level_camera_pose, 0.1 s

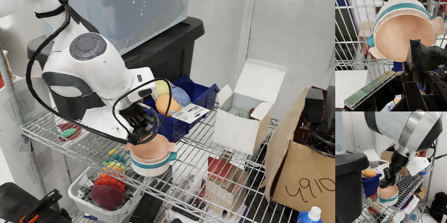R -66 516 701, 25 87 42, -84 -1 54, 16. Camera 672, 0 55 83, 100 0 0
R483629425525587542416499554016

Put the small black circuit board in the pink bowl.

R487630425525588541417498556000
